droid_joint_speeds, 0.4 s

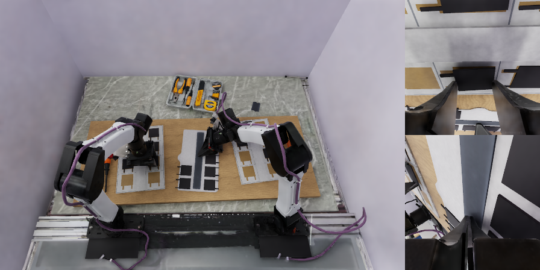R joints 28 114 63 -10 -40 41, 292 -7 32, 3 74 -67, -2 -67 -74, 0. L joints -17 95 58 -55 0 -113, 259 191 38, -3 0 -100, 99 11 -3, 44. Camera -164 10 964, 50 -2 -86, -1 -100 2

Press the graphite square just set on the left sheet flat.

[0.00, 0.00, 0.00, 0.01, 0.00, 0.00, 1.00, 0.00, 0.00, 0.00, 0.01, 0.00, 0.00, 0.63]
